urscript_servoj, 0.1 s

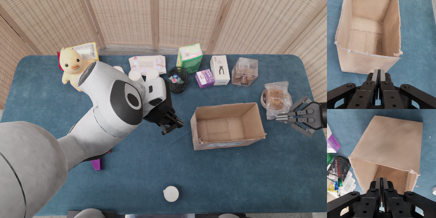R joints 10 -5 -50 -140 37 109 -26, 380 -391 216, 14 68 -72, -96 -7 -26, 1. L joints -26 -11 -1 -151 -65 135 57, 348 -47 216, -10 -67 -73, -96 -12 23, 1. Camera 150 0 848, 36 0 -93, 4 -100 1
servoj([0.1786, -0.0788, -0.8724, -2.4393, 0.6455, 1.9111, -0.4501]) # right
rq_move(251) # right
servoj([-0.4575, -0.1991, -0.0116, -2.6438, -1.1399, 2.3492, 0.9883]) # left
rq_move(251) # left

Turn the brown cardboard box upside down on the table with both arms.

servoj([0.1675, 0.1282, -0.8979, -2.3221, 0.7622, 1.7701, -0.6075]) # right
rq_move(255) # right
servoj([-0.4849, -0.0879, -0.0176, -2.5830, -1.2695, 2.3654, 1.0839]) # left
rq_move(255) # left
